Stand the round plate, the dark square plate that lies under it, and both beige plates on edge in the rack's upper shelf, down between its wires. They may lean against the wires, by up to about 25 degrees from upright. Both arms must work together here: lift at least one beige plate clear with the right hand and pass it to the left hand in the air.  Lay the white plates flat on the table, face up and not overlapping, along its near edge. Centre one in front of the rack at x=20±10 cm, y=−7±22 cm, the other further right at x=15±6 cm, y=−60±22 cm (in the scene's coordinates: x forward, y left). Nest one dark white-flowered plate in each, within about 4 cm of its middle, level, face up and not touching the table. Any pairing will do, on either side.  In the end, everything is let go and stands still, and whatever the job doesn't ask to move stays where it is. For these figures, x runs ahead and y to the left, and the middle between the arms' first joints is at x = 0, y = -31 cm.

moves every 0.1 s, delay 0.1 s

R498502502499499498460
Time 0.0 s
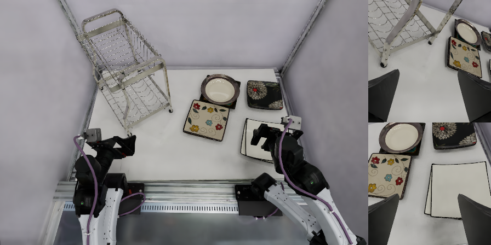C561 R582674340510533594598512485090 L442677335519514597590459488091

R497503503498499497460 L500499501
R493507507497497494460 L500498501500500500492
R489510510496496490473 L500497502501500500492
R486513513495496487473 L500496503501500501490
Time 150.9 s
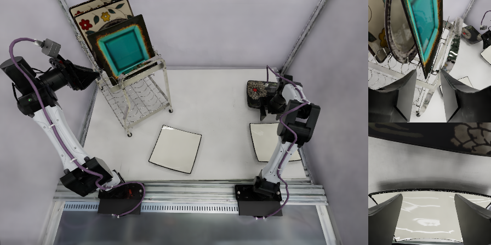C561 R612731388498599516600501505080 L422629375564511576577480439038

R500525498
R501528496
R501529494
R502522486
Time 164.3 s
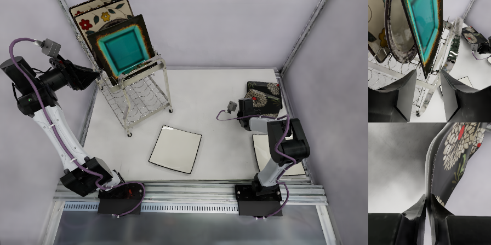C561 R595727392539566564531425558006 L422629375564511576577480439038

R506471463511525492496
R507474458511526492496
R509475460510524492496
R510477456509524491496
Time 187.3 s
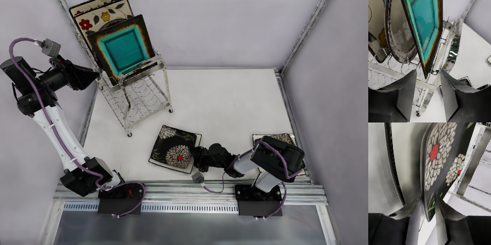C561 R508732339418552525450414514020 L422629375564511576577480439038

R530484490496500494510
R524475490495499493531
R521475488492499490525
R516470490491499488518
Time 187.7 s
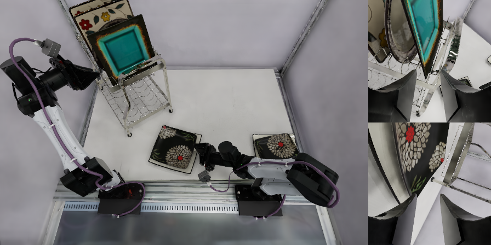C561 R513718339415545527456411510044 L422629375564511576577480439038

R513466492491500488500
R514489492490500486500
R515512491490500486500
R515528492490500486500
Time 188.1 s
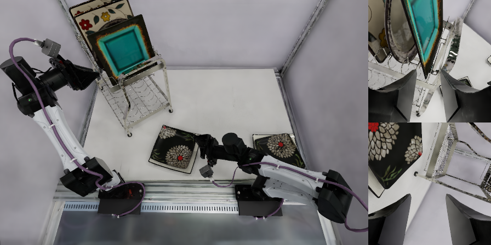C561 R513701338415546527455411511053 L422629375564511576577480439038

R513526493492500489500
R510518496494500491500
R509515497495500493500
R507512497496500494500
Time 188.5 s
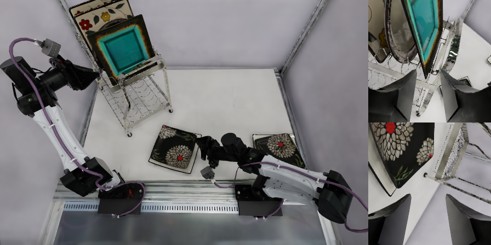C561 R515705337419553525449415514053 L422629375564511576577480439038

R504507497497500496500
R502503498498500498500
hold
R499498500
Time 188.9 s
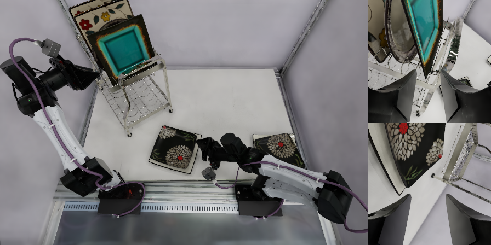C561 R517708337421556523446417517053 L422629375564511576577480439038

R499498500
R499498500
R499498500
R499498500
R499498501
R499498501
R499498501
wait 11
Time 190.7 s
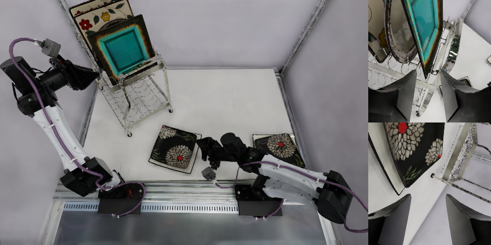C561 R516707337420556523447417517053 L422629375564511576577480439038

hold
hold
hold
hold
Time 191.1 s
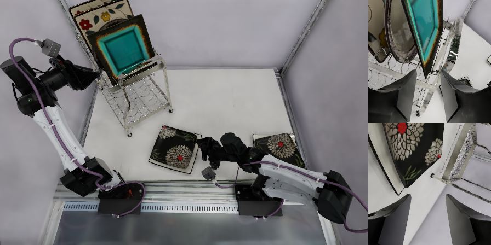C561 R516707337420556523447417516053 L422629375564511576577480439038

done
